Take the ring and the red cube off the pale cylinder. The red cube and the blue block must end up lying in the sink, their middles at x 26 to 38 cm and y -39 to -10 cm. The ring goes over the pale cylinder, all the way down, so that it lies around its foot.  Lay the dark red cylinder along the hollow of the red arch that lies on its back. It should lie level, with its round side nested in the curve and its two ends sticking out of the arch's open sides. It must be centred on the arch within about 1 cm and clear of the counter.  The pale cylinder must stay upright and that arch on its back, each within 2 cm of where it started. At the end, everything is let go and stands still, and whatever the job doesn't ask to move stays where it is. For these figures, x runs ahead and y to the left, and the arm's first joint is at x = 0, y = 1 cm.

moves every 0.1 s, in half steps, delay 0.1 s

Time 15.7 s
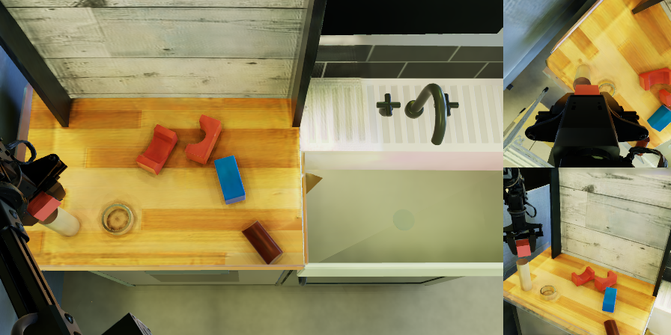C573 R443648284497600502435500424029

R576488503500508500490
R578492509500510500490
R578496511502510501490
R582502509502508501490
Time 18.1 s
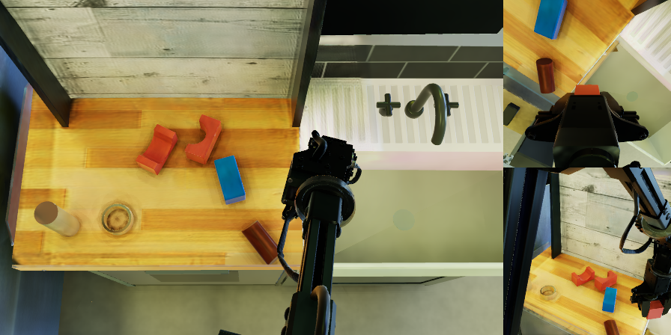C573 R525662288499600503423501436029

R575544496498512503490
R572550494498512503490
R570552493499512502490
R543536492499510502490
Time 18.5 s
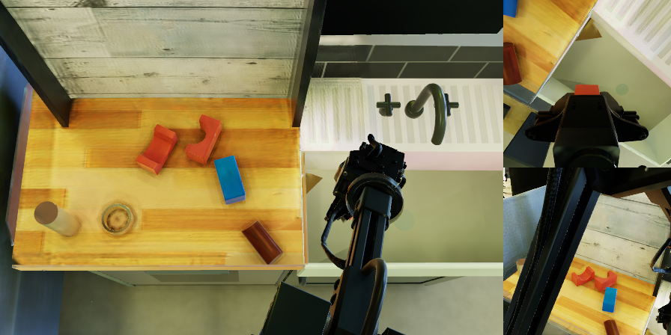C573 R537668289499600502421501438029

R540540495501510503490
R548550499501508503490
R557562497501510503490
R549572490498510503490
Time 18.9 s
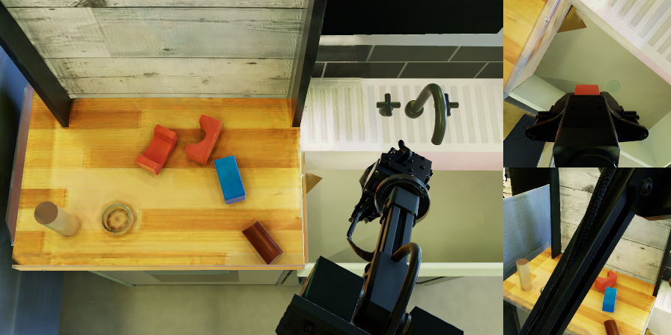C573 R547676290500600503419502441029

R541576488498512503490
R535574490498510503490
R521552491498506503490
R509546491501508503490
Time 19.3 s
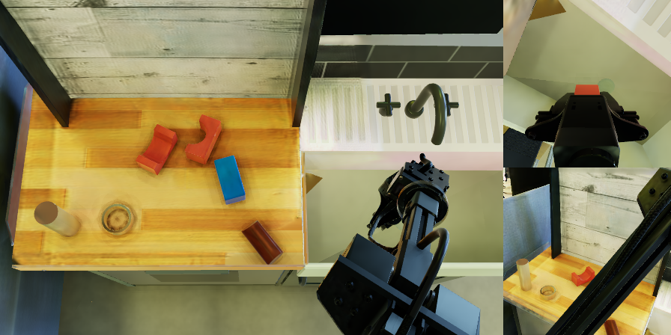C573 R553687289499600502417500444029

R505544496502506501490
R503544495499506502490
R503540495499506502490
R503534495
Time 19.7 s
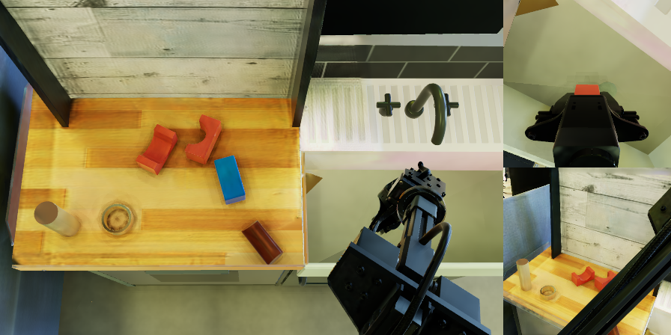C573 R554694289499600502417500445029

R503526495
R500522496
R501522498
R502524497
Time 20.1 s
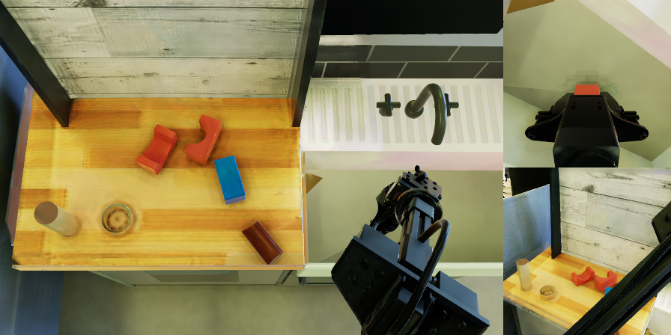C573 R554698289499600502416500445029

R500524496
R500520496
R502512497501504503518
R501508498501504503518
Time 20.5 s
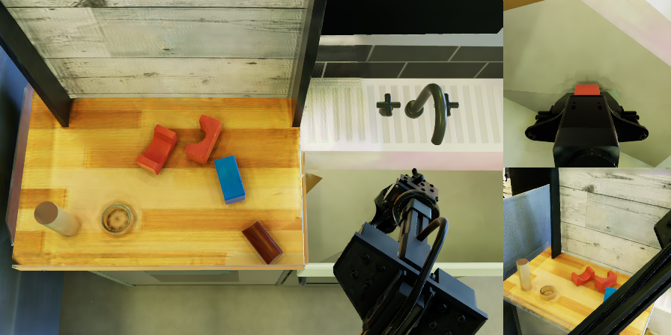C573 R554700289499600502416500445031

R502506497502506501512
R500508496
R498508495
R498506495
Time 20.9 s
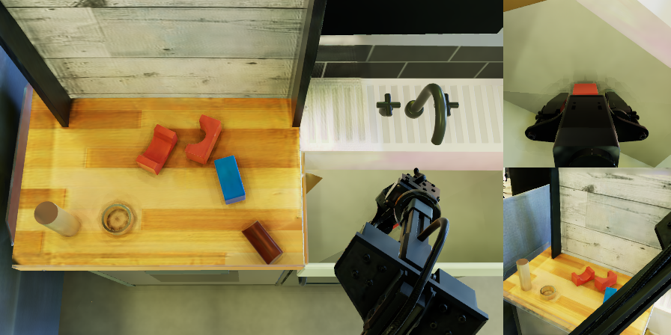C573 R555700290499600503416500446045

R499504497
hold
hold
hold
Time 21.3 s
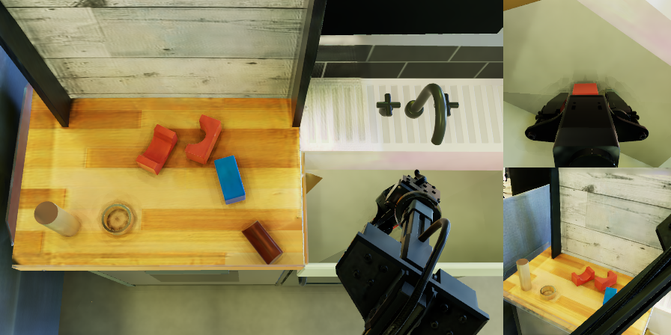C573 R555701289499600503415501447045

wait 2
R497474496
R496450495497500501500
R487416502
R484386512501504498500
R461382517504506497500
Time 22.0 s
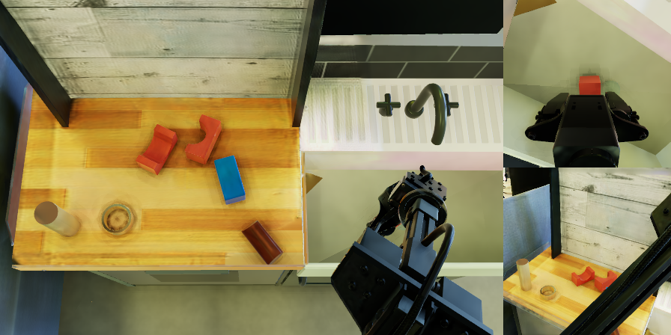C573 R554691288497600502414499450045

R443388521504504497500
R418406523501502498500
R399420529501500498500
R399444526501498498500
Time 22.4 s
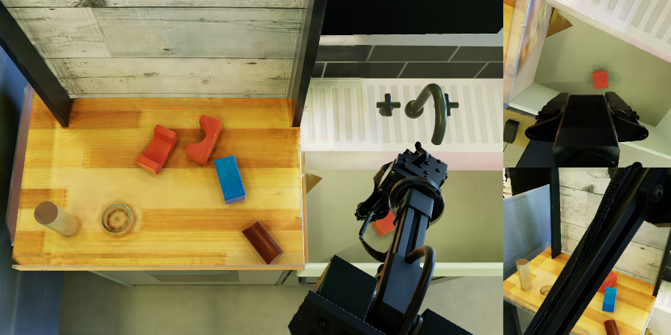C573 R542671290498600503408499460045

R407460524501496498500
R412468518499496497500
R440478510498494499500
R439484512498494499500
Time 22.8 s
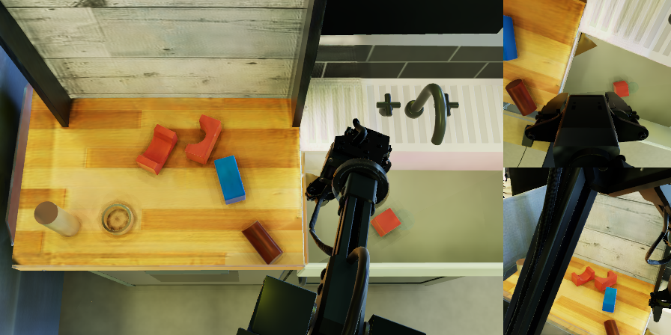C573 R528665294498600504407500462045

R427486512
R415486513498498499500
R436488508499494497500
R438494509499494497500
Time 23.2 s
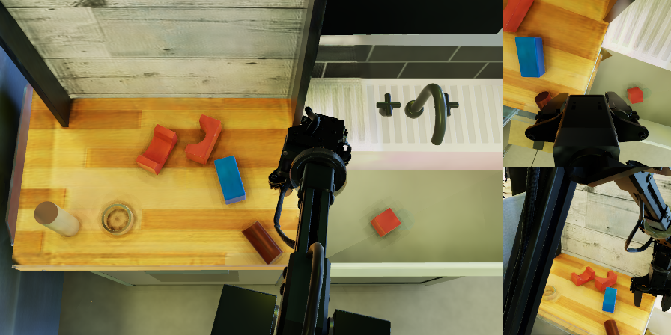C573 R518664296498600504406499466045

R430498511
R424500513498496499500
R435500510498494499500
R448508508498494499500
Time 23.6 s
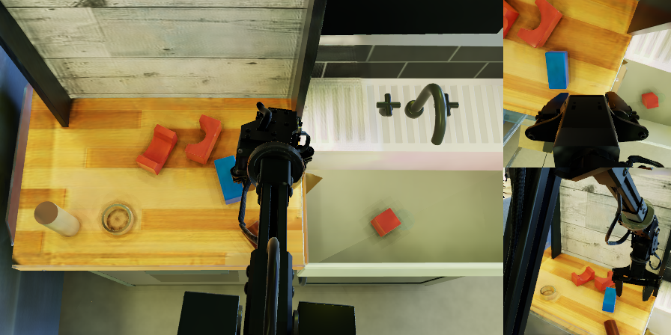C573 R506663298498600504405499469045

R459516505
R466518504499496497500
R468514505
R472510505
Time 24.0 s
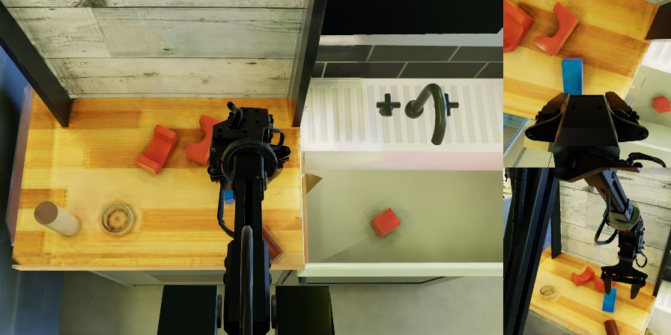C573 R501666298498600502405498470045

R477508505501496498500
R479508504
R479508504
R479508504
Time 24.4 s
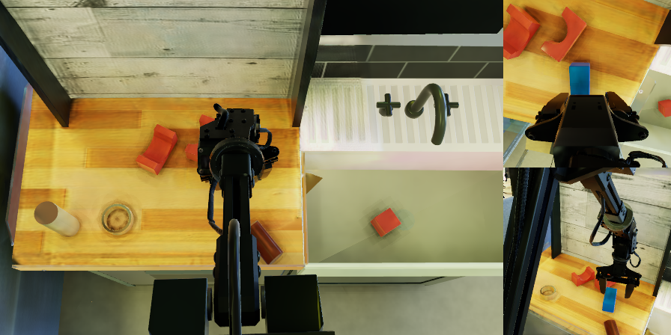C573 R497668299498600502405499470045

R482506504501498498500
R486504504
R491500504
R494500503
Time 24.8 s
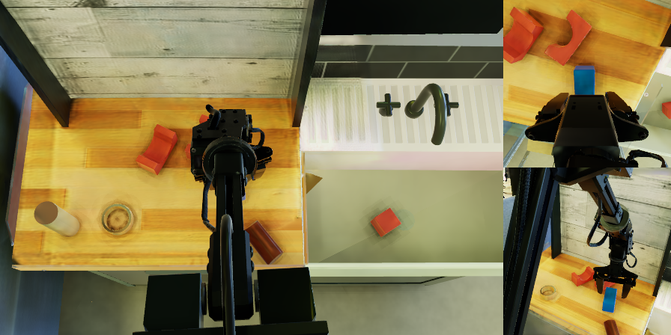C573 R496669299498600502404499471045

R492498502
R492498502
R492498502
R495500502
hold
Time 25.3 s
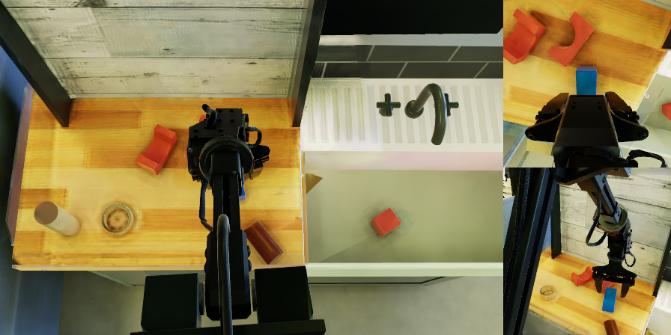C573 R495669300498600503405499470045

hold
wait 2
R500514496500498500500
R500528491497496501500
R500534491
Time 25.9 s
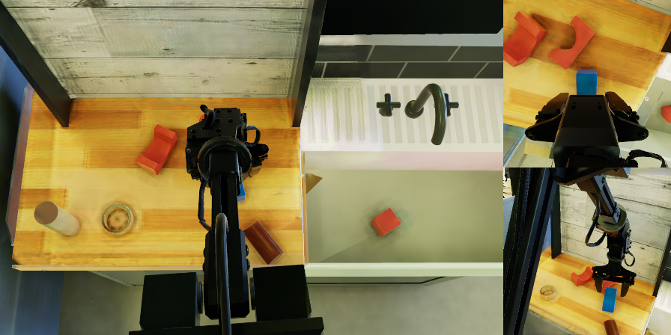C573 R495671300498600504405500469045

R499534493
R500530496
R498528495
R498516495500500500473
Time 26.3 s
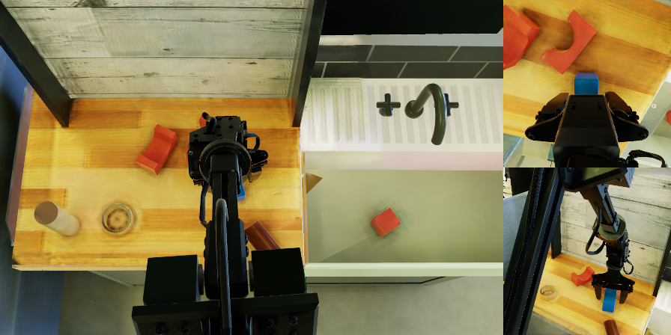C573 R495676300498600503405500469045

R501508494498500499473
R499500497499500502485
R501500494497500501491
R500502496497500501491
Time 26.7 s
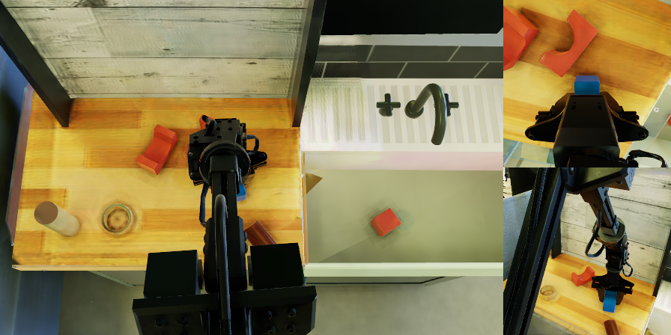C573 R495677300499600504405500468029

R500502496497500501491
R500472500500500500490
R502444505
R499436506
R500436509
R501460507
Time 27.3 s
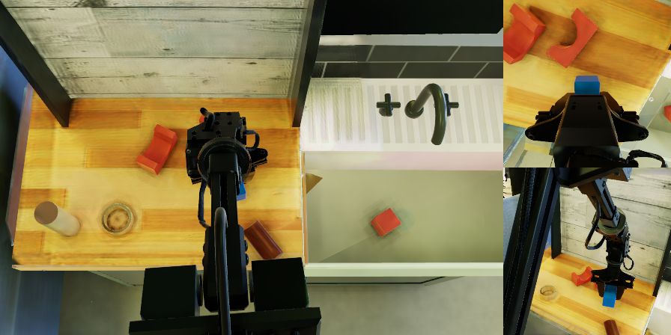C573 R495671299498600501405499468029

R501480507
R500490504
R501492503
R501492503
R500492504
R501494503
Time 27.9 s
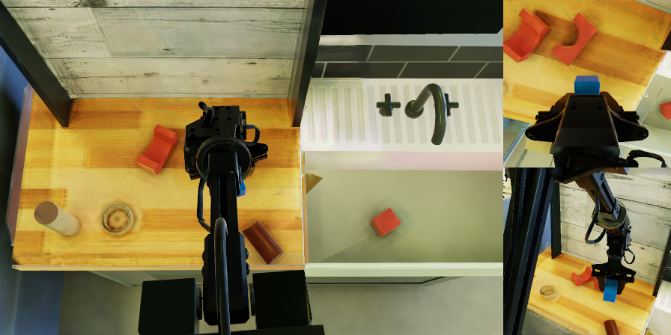C573 R495667300498600502405499468029

R501496503
hold
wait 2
R521484507502494501490
R540472515502488501490
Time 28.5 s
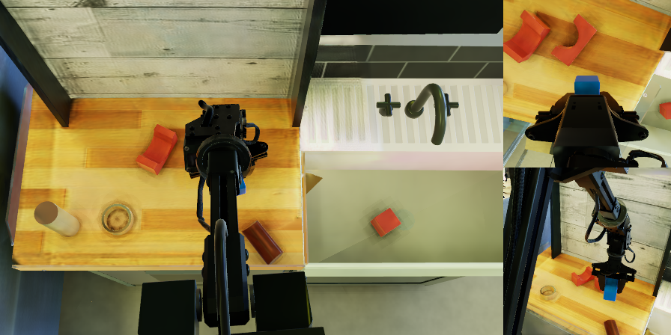C573 R495666300498600502406499465029

R560466511503486499490
R575470501501486498490
R586470493501486498490
R564482496
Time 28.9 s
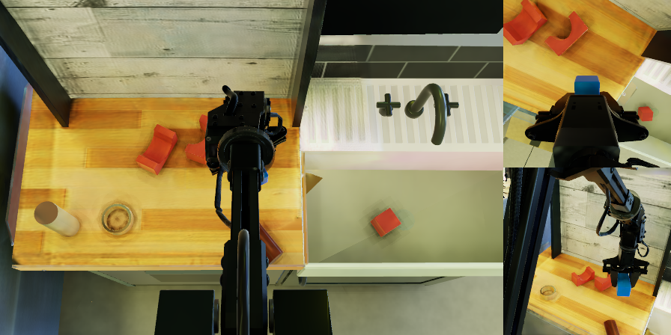C573 R504660301498600503414500449029

R563494489500496500490
R572502481499486502490
R583504475499486502490
R564502480500496500490
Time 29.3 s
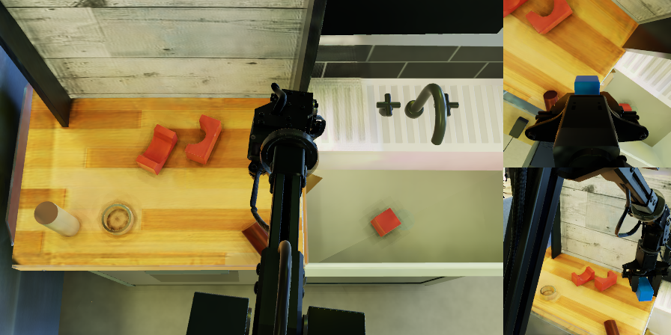C573 R514658300498600504420501440029

R558520477497496501490
R558538473497486501490
R567548471497486501490
R551540474496494503490
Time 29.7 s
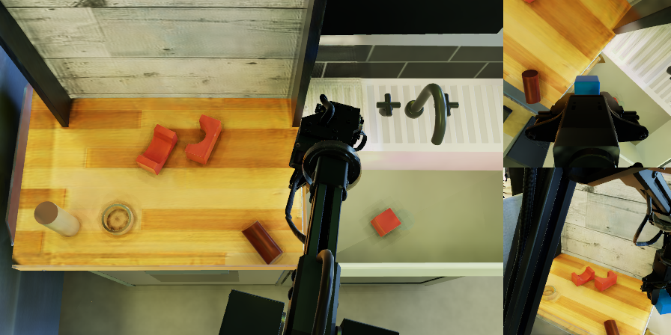C573 R526662296498600504429501430029

R542552473496494503490
R539564476499486502490
R537576470496486503490
R526556473496494503490
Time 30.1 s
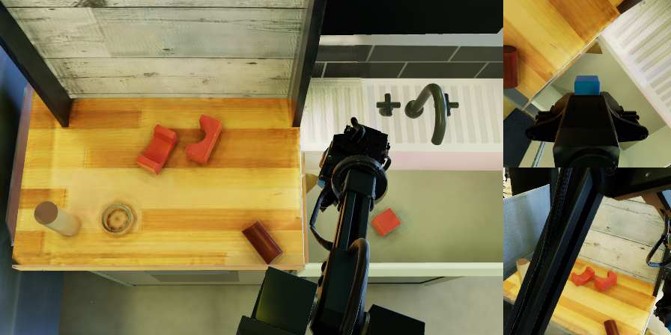C573 R533671294499600504438502421029

R518560476496494503490
R513572480498486503490
R511580476495486504490
R506562476495494504490
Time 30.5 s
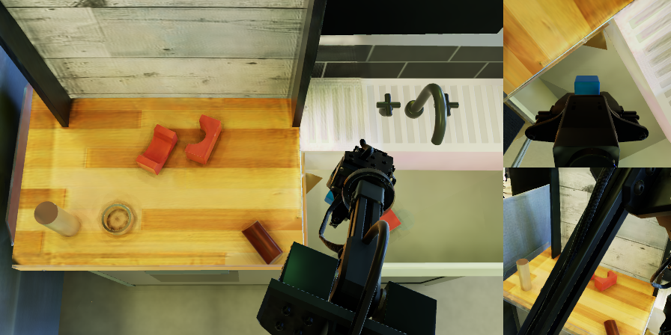C573 R536682291498600503448501415029

R505554482498498503490
R506552490499496502490
R503548490499496502490
R502544488
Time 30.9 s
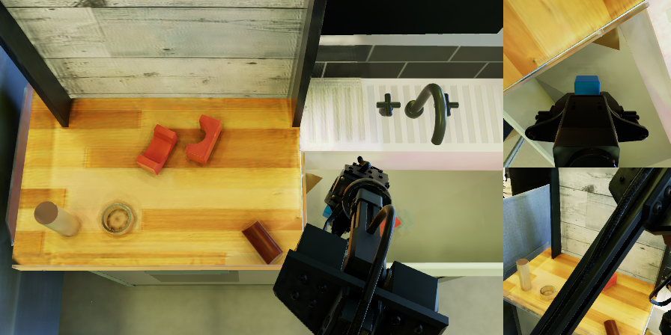C573 R536691289497600501453500412029

R504534493499500502490
R505526496
R505522496
R505522496
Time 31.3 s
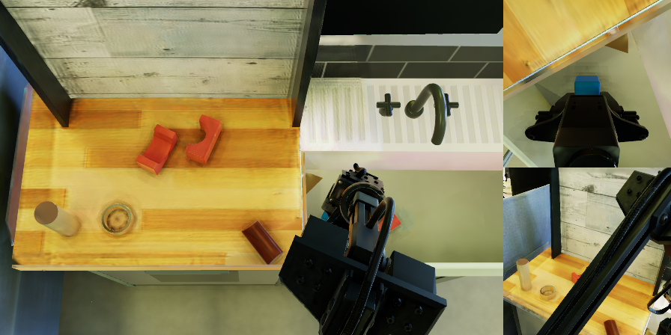C573 R536695289497600500455499411029

R505522496
R504522493
R504520493
R503516495502504501518
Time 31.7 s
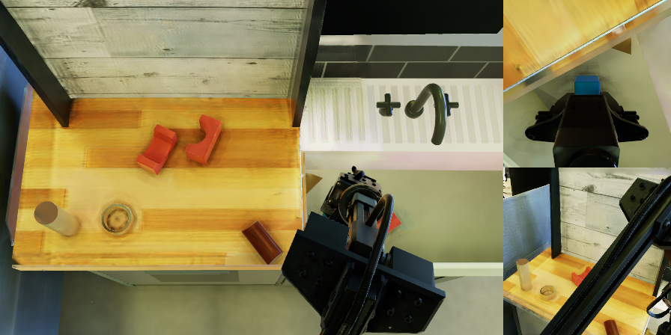C573 R536699289497600500455499411029

R504510497502504501518
R505508496502504501512
R505506496
R503508495
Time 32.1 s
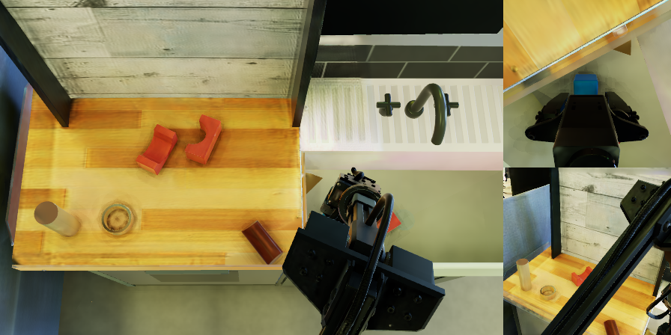C573 R537699289498600502455500411045

R504508493
R503504495
R502502497
R499502497
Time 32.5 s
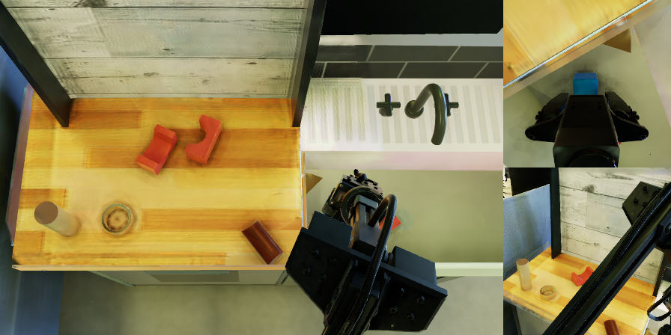C573 R537699289497600502454501411045

hold
hold
R499474497497500501500
R497448494
R493412496504492509500
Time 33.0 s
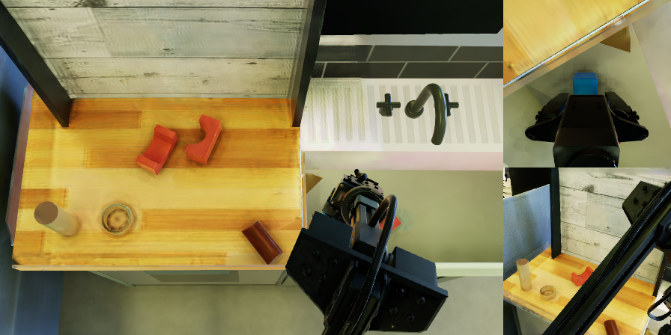C573 R537697288497600501454500411045

R489384503511482517500
R480374507515480522506
R468376505517480523506
R439390503514478524500
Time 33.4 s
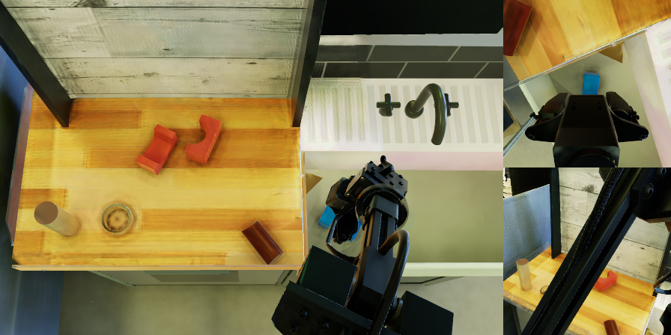C573 R533678288482598506466499406049

R418404503511476525500
R414430503509476521500
R419452501506478517500
R416464499504478518500
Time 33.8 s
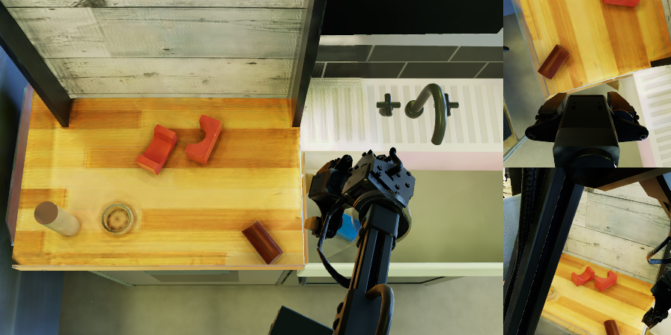C573 R520661288464593509478501402051

R437474497502484513500
R436482496500484512500
R423484494501480514500
R413486493502478517500
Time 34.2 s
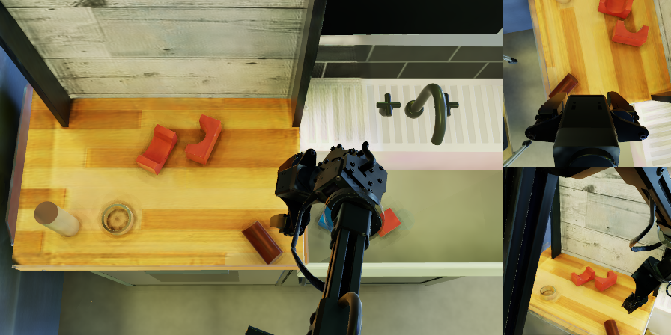C573 R508658288454589508487502401051

R435488494502484513500
R433496493499484513500
R422500491497480517500
R413504488497478519500
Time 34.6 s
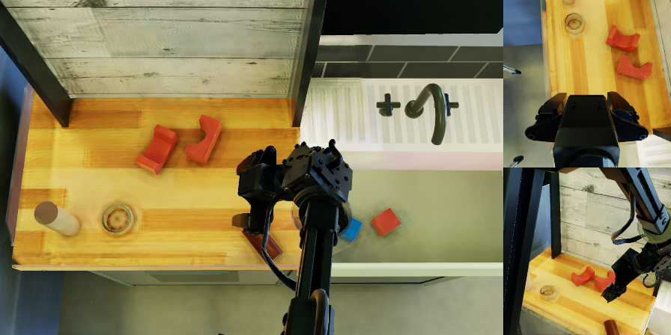C573 R496656288445583506495503400051

R433504488498482512500
R433508488496482511500
R422510493497480517500
R413512493498476520500
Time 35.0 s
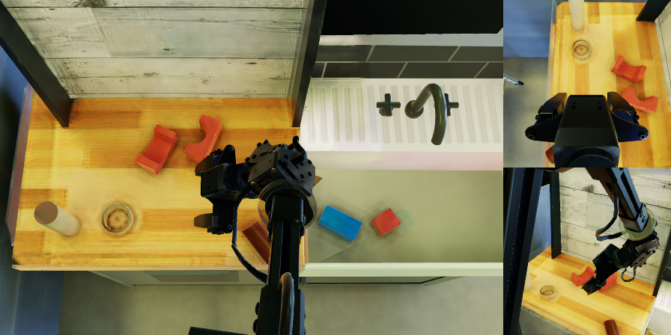C573 R484657287436577500504503400051

R435510489498482512500
R437514490496484511500
R427518492496480516500
R422522489495478518500
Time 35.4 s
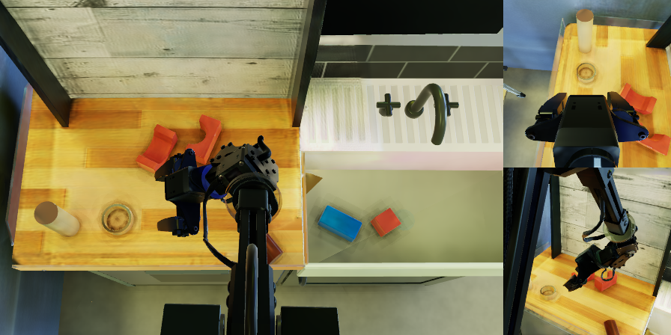C573 R473660287429570493513503401051

R437518486496482511500
R452522487495484509500
R461524492497486510500
R466526491495490509500
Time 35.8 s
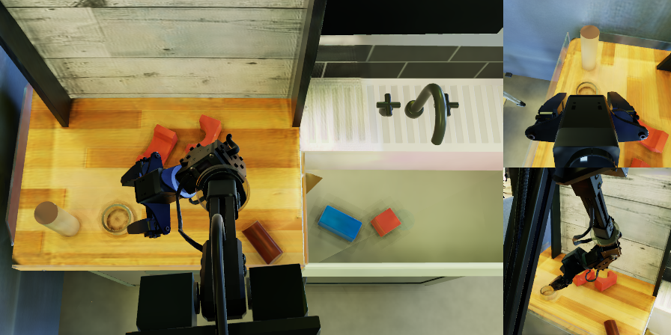C573 R465664286425565487520503402051

R470522488494490506500
R474516490497490505500
R477512492499492506500
R479510493497492505500
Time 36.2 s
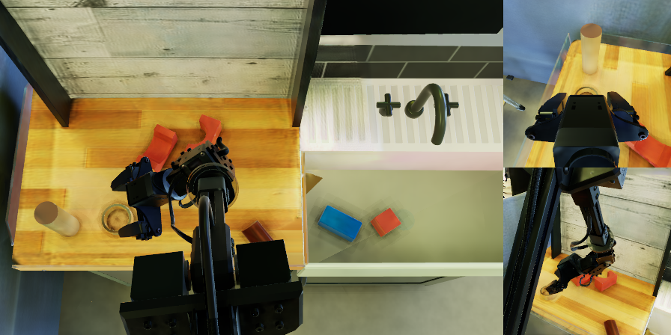C573 R461668286423562483523502403051

R481508494498492503500
R482510492498492503500
R480508491497494505500
R483504493498494503500
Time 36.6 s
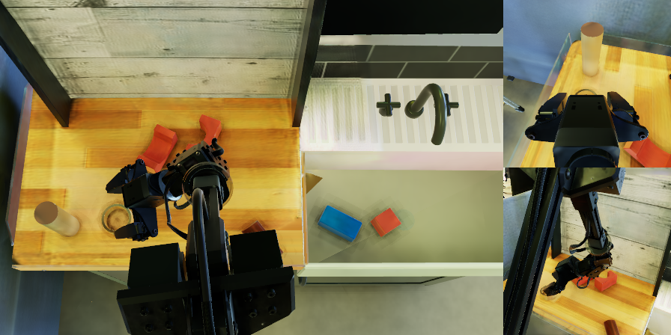C573 R459671286422560481525502403051

R488500493499494502500
R490498492
R492498493
R491496495
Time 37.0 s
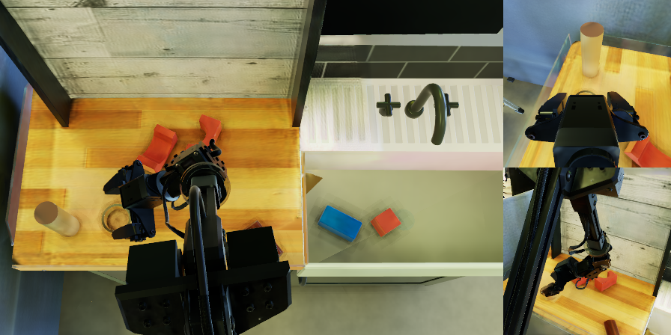C573 R458671286422560481526502403051

R491496495
R493498496
R496498495
hold
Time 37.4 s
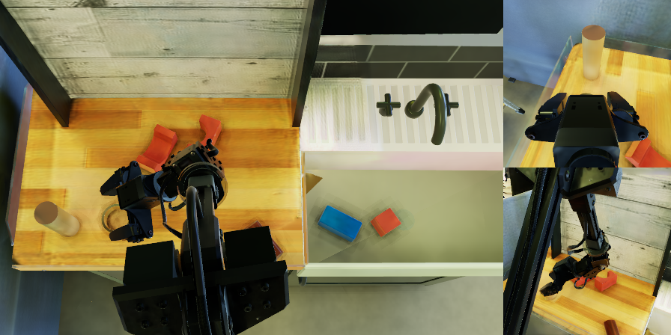C573 R457671285422559479527502404051

hold
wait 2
R500510500
R499520502
R497526501
